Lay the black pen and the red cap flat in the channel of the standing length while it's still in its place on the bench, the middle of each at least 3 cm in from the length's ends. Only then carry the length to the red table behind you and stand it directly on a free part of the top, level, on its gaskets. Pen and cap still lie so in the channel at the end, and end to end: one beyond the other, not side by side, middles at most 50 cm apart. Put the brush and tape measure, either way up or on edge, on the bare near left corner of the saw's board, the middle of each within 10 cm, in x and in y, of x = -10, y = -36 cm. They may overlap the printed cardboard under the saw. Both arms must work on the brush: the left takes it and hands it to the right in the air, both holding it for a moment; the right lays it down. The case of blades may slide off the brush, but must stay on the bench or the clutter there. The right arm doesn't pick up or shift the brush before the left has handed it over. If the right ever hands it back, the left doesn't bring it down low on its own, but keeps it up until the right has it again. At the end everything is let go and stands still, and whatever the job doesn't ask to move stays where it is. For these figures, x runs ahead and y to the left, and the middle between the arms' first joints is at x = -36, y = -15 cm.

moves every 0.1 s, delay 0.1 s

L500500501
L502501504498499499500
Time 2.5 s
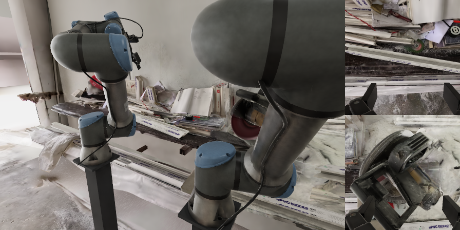C518 R597524449526587541583501444088 L439523549524587543584504446088

L504503508497497499500
L508505512495495498500
L510507516494493498500
L514509521492492497500
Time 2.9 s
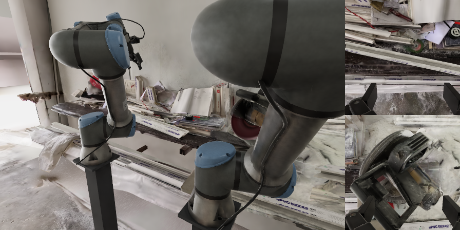C518 R597524449526587541583501444088 L441525553524589540587499450088

L518513524491490497500
L523516527490489497500
L528520528490488498500
L534523530490487499500
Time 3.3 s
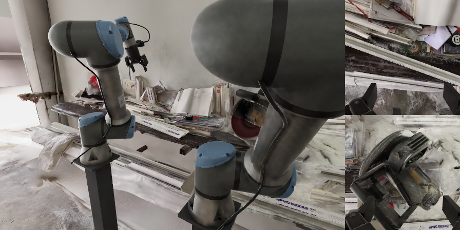C518 R597524449526587541583501444088 L448529561523592533592491461088

L540528530490486500500
L546533529490485501500
L551537527490485501500
L556541524491484502500
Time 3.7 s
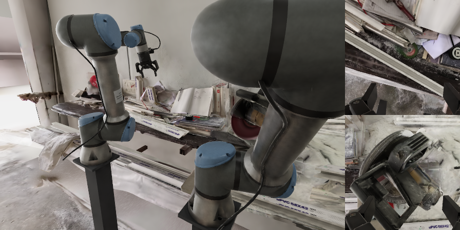C518 R597524449526587541583501444088 L465542573517596523597487482088

L559544521492484503500
L563548516494484504500
L565551511495485504500
L565552505496485504500
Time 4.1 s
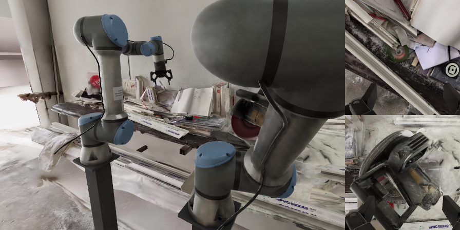C518 R597524449526587541583501444088 L484556579510598518599490500088

L564553500497486504500
L561552496498487504500
L558551492499488504500
L552547490500489504500
